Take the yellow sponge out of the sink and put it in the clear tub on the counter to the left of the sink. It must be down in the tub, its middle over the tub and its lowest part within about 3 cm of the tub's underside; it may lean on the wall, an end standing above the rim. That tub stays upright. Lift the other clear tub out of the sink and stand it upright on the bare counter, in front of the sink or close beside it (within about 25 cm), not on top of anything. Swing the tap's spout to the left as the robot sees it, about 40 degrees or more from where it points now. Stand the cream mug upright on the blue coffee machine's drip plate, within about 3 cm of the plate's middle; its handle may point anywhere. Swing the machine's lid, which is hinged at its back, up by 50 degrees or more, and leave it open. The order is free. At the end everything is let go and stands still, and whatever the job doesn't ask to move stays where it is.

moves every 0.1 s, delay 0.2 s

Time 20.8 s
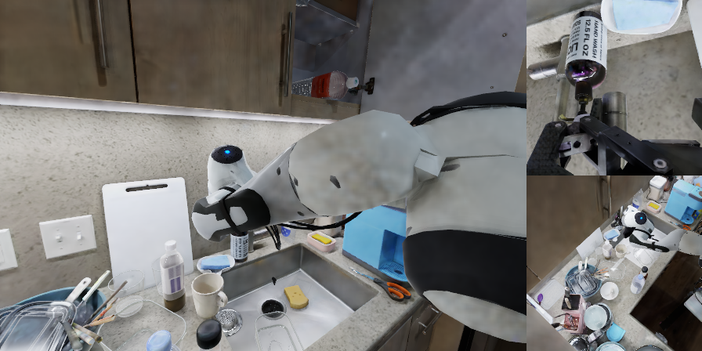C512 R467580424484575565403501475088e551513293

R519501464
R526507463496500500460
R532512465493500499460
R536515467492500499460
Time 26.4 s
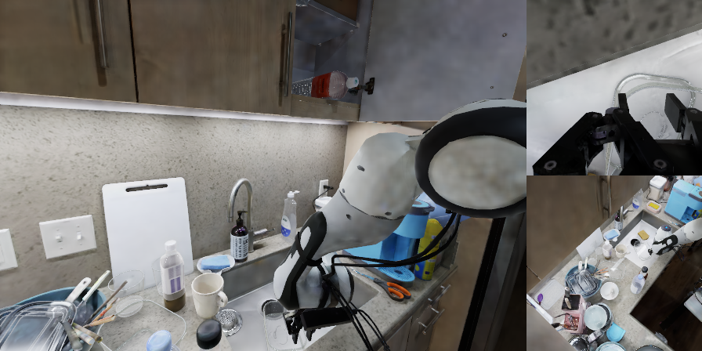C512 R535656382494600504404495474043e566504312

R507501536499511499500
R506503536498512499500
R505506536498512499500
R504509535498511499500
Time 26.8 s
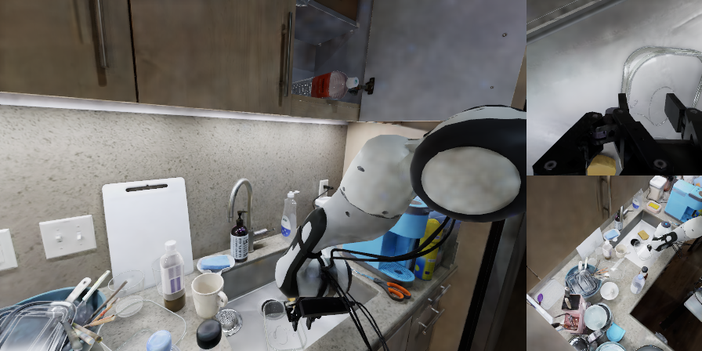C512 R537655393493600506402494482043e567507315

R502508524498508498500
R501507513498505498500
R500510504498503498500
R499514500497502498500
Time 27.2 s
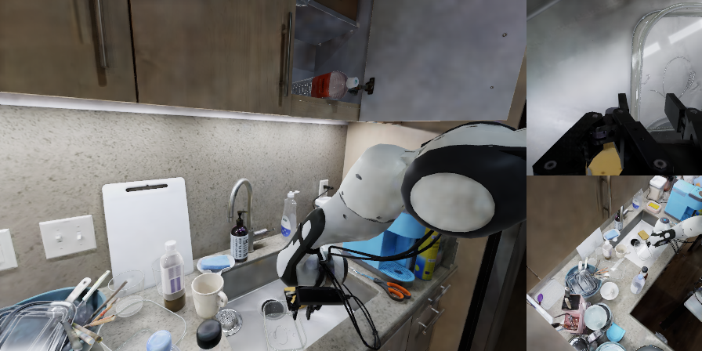C512 R538657402493599507401493490043e568513317

R500519498497502498500
R500524499498502498500
R500526499498502498500
R499526500498502499500
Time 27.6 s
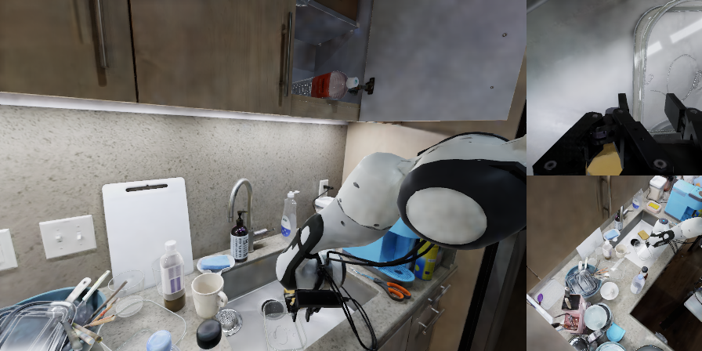C512 R538661402493600506401494490043e568517318

R498518501498502499500
R498510502
R498503502499502499460
R498499501499502499460
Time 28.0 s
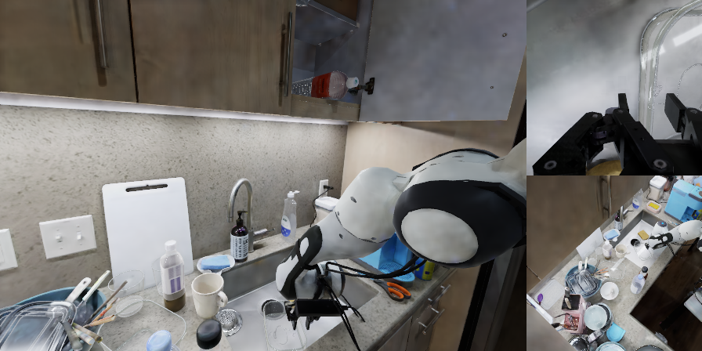C512 R538668401494600506401494490043e568522319

R498499500499502499460
R499499499499502499470
R501500497498501499480
R502501497499500499490
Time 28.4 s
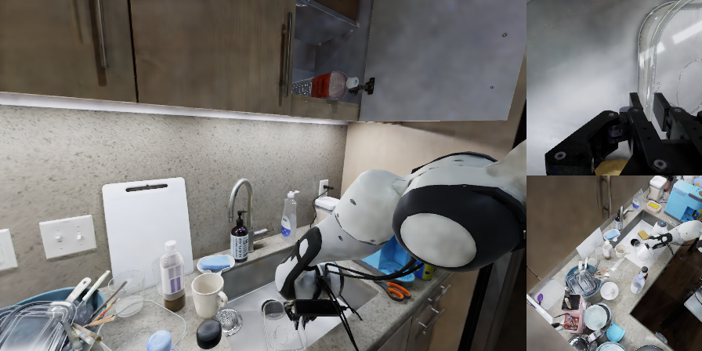C512 R537668402493600506401494492010e568523319

R502501498
R502501498
R502501498
R502501498
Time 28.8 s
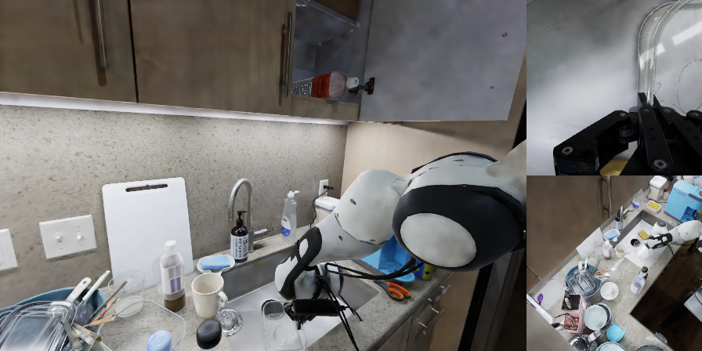C512 R537668402494600505400494492004e568523319

R502501498
R502501498
R502501498
R502492498
R502482498
R501466498500501499496
R501450498500502500496
R500431495500509500496
R499417490500514499496
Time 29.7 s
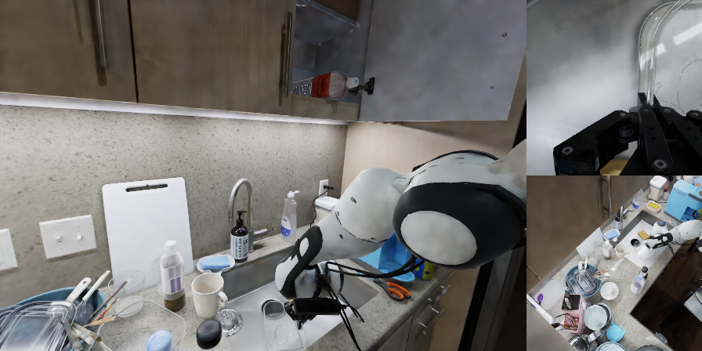C512 R538665402495600505400495492004e568519318

R499409484500518499496
R499429482500514499496
R500430479500516499496
R503429479501518499496
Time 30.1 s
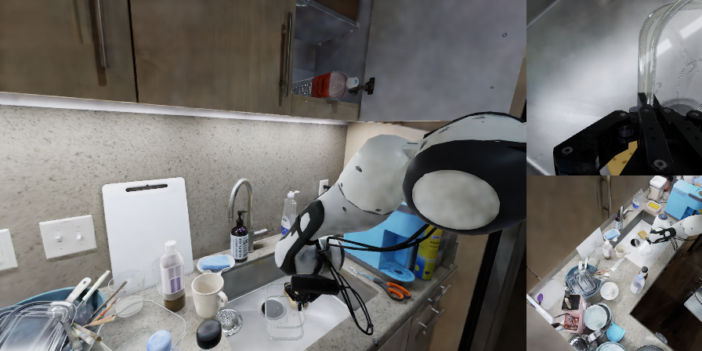C512 R537644403496600506400496506004e567506314

R504422480501521499496
R502438483501515500496
R501456485500509501496
R502476488500505501496
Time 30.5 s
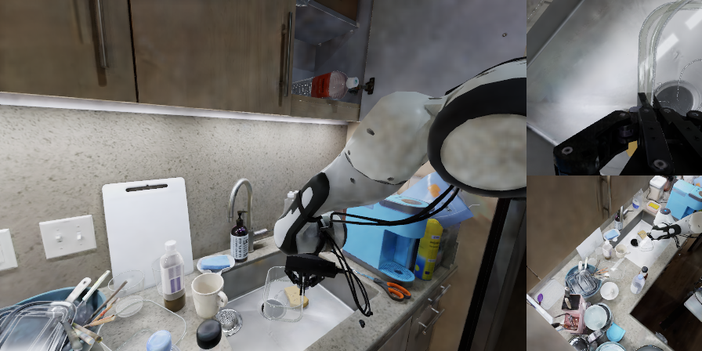C512 R537627400499600507403498523004e567494307

R503488492501503501496
R502492495
R499491497
R497489499
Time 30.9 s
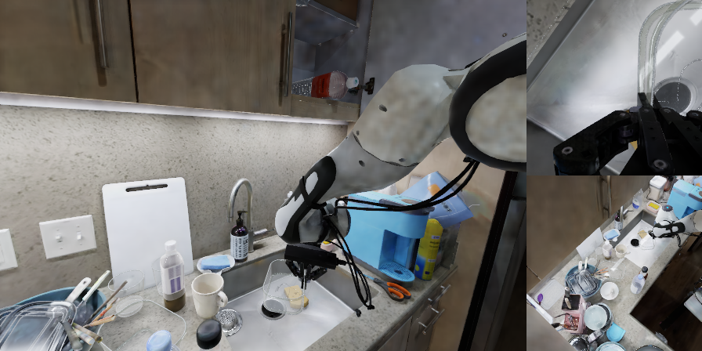C512 R538624397499600505403498526004e568488303

R496490500
R497493500
R499497501
hold
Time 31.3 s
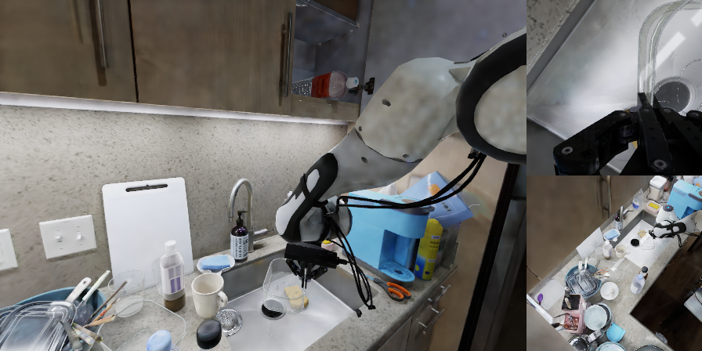C512 R537621396499600507404497527004e568487302

R501502502
R500503501
R499502501
R499502502
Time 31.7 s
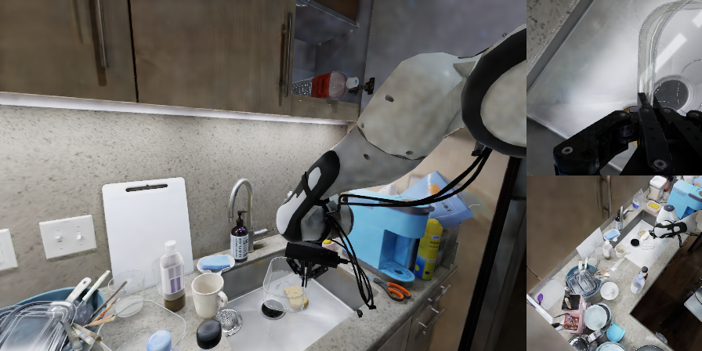C512 R537620396498600507404497527004e568486301

R498502502
R498502502
R499502502
R499502502
R500502489500504500496
R502502477500508500496
R505502463500513500496
R507500452500516499496
R508496451499516500496
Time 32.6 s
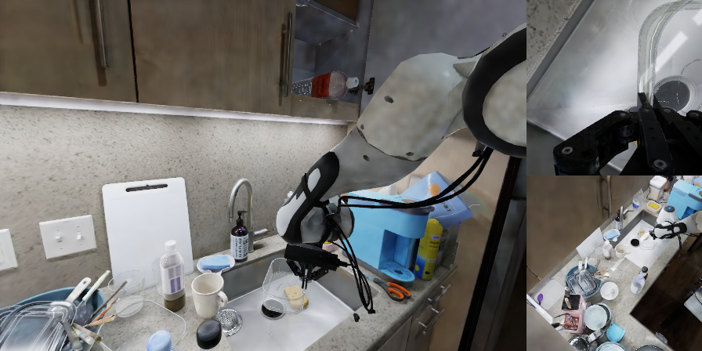C512 R537622394498600508405496531004e568486300

R509492448499517500496
R510491447499518501496
R511490449500517501496
R512491447500518501496
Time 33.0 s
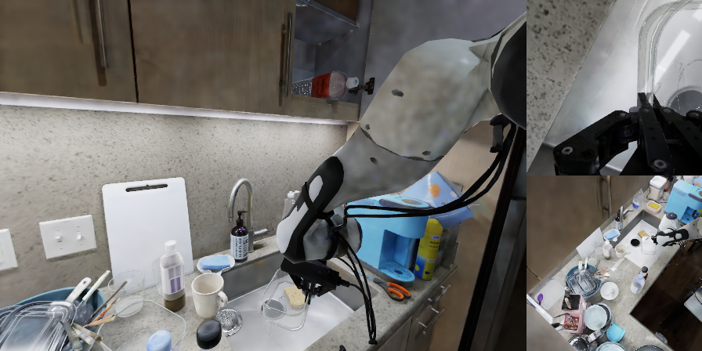C512 R538624380500600508412497548004e566481293

R512491446499518500496
R511492448499517500496
R510492448499518501496
R510492448500518501496
